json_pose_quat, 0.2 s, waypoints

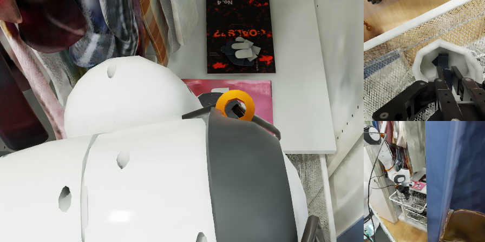R 400 103 -59, -14 -5 -99, 11 99 -7, 17. Camera 149 61 869, 41 15 -90, 31 -95 -2
{"arm": {"position": [0.400, 0.103, -0.059], "rotation": [0.071, -0.058, -0.995, 0.030], "gripper": 0.017}}

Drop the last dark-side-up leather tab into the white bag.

{"arm": {"position": [0.401, 0.103, -0.046], "gripper": 0.047}}
